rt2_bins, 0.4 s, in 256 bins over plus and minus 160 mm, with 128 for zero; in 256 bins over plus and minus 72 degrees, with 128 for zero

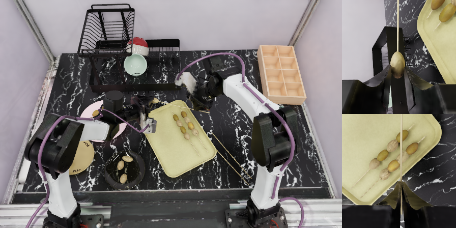R 386 -129 130, 18 54 -82, 95 -31 0, 2. L 436 38 113, 44 -85 -29, -40 10 -91, 19. Camera -151 -25 956, 53 -1 -85, -4 -100 -1

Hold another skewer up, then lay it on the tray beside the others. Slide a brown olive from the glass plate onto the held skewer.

0 128 128 128 128 128 128 255 116 96 129 128 127 127 204
